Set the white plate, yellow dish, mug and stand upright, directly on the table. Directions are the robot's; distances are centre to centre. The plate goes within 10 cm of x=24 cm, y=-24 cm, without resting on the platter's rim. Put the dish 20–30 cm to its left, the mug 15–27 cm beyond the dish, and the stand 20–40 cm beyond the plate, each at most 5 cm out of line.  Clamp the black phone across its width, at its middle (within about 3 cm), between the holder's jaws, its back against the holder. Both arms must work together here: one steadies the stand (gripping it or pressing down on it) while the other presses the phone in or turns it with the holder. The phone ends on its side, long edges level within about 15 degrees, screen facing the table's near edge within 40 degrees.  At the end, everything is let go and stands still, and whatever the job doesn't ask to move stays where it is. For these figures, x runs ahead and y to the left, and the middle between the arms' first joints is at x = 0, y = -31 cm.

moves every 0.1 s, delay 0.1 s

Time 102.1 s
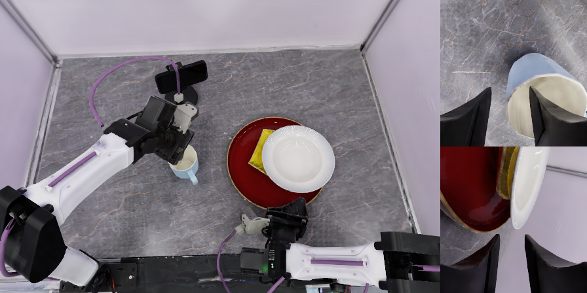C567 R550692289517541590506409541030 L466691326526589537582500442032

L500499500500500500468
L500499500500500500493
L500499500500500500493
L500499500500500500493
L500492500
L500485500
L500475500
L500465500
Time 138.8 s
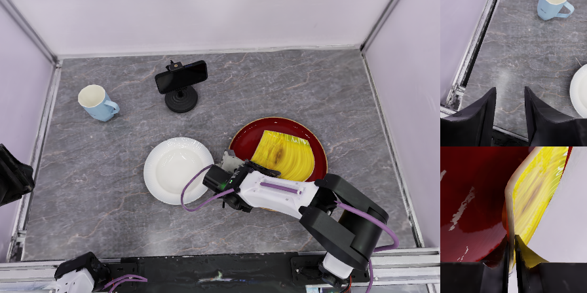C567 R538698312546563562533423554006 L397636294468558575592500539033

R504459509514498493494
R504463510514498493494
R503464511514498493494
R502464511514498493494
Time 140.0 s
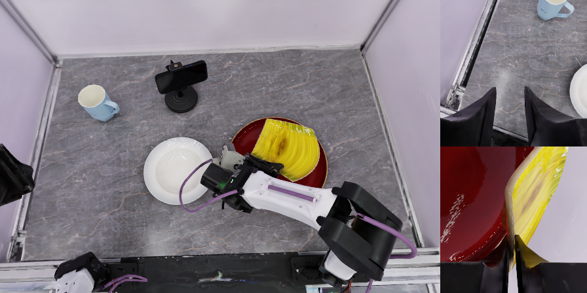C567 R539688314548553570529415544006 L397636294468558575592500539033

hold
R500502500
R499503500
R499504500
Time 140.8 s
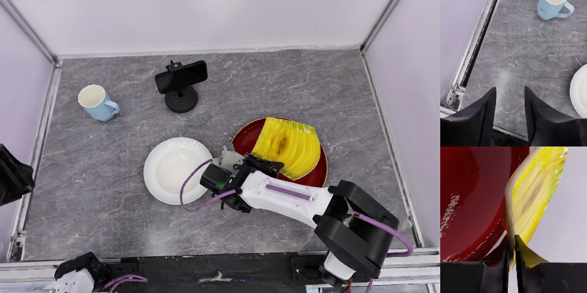C567 R539688314549552570527414544006 L397636294468558575592500539033

hold
R490500502499496501494
R481499504499492501494
R468498507500487501494
R458498509500484502494
R454499511500482502494
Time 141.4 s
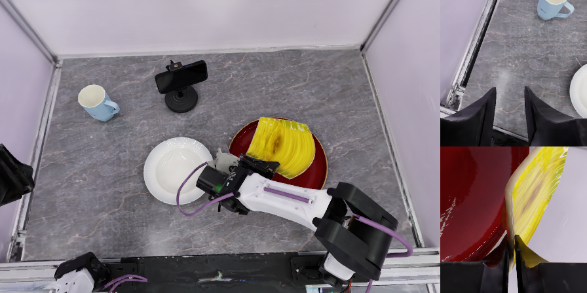C567 R533687315542552575523414546006 L397636294468558575592500539033

R452499512499481501494
R452499512499481501494
R450499512499481502494
R448499512499480503494
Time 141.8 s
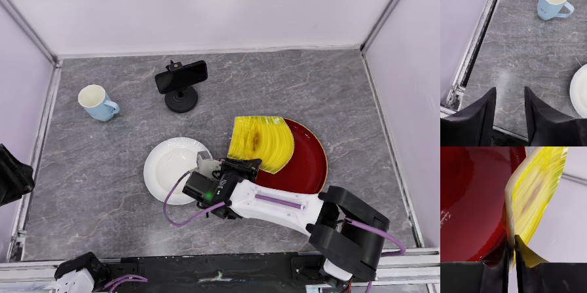C567 R521686317530551581512414549006 L397636294468558575592500539033

R447500511499480504494
R445501509498479504494
R442502508498478505494
R440502506497478506494
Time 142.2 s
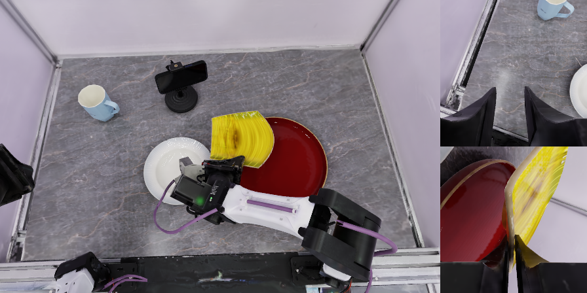C567 R509686318517550585501414551006 L397636294468558575592500539033

R438501505497478507494
R437500504497477508494
R436499503498477508494
R435499501498477509494
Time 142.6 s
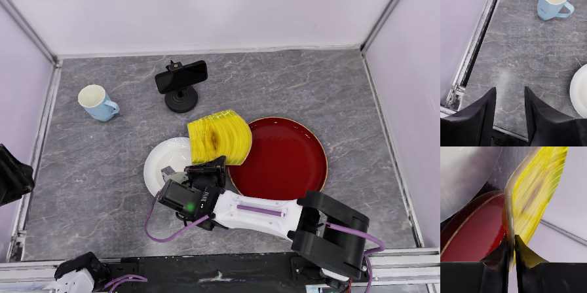C567 R496686318503552586490415552006 L397636294468558575592500539033

R434498501498477509494
R432498499498476510494
R432496498498476511494
R431495497498475511494
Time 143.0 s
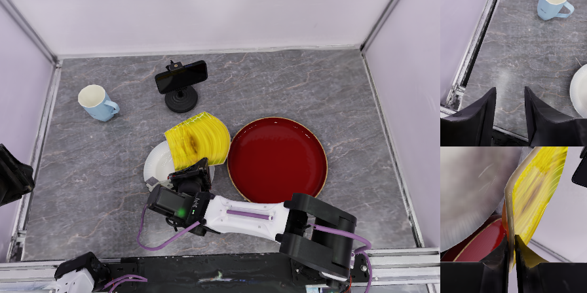C567 R484688317490553584479416550006 L397636294468558575592500539033

R430494496498475512494
R429493496498475512494
R428491495498475513494
R426490494498474513494
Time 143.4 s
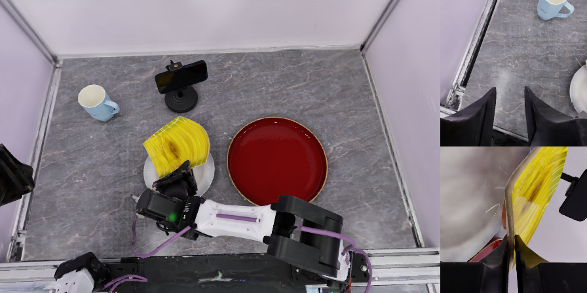C567 R471690315477555580469418548006 L397636294468558575592500539033

R426488493497474514494
R425487492497473514494
R425485491498473515494
R424484490498473515494
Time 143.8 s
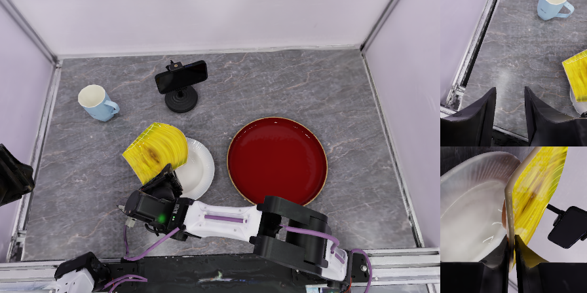C567 R458692313465558573460420544006 L397636294468558575592500539033

R423483489498472515494
R422481489498472516494
R422478488498472516494
R423479488498472517494
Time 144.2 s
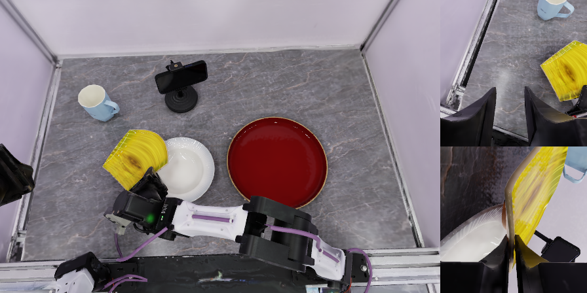C567 R445695311454561565452422539006 L397636294468558575592500539033

R423480486498472517494
R427488485497473517494
R430494485498475516494
R440500486498479517494
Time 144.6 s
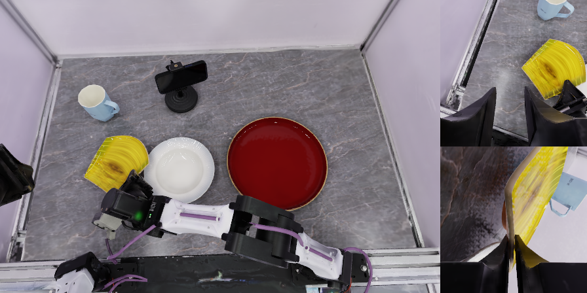C567 R432699310445563555446423533006 L397636294468558575592500539033

R448499488498483517494
R454493489499486519494
R459486490498487518494
R462490489498487517494
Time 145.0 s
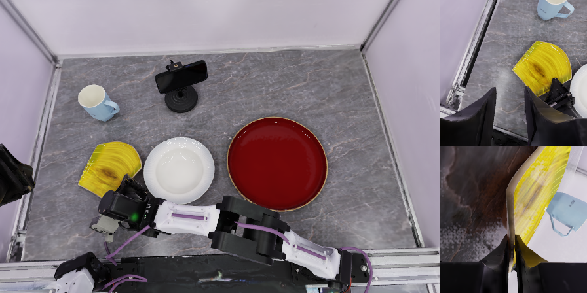C567 R427705310441561553446422531006 L397636294468558575592500539033

R465492488498487515494
R466495488497487514494
R467496487497487513494
R469498486497487512494
